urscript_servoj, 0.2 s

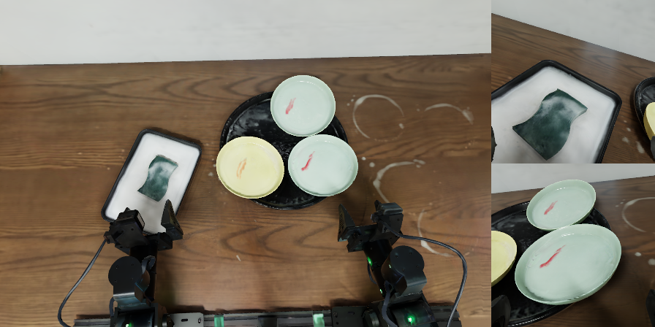R joints 10 14 4 -8 2 8, 244 -213 143, 94 12 -32, 9 -99 -11, 84. L joints 4 17 2 1 2 -13, 255 261 153, 97 3 -23, 9 -97 24, 95. Camera 70 56 909, 35 -2 -94, -4 -100 1
servoj([0.1686, 0.2388, 0.0765, -0.1478, 0.0327, 0.1448]) # right
rq_move(32) # right
servoj([0.0742, 0.2880, 0.0340, 0.0248, 0.0408, -0.2352]) # left
rq_move(1) # left

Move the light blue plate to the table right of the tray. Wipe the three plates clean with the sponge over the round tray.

servoj([0.1847, 0.5545, 0.3196, -0.2811, 0.1186, 0.3815]) # right
rq_move(76) # right
servoj([0.2018, 0.6768, 0.1674, 0.1431, 0.2879, -0.0519]) # left
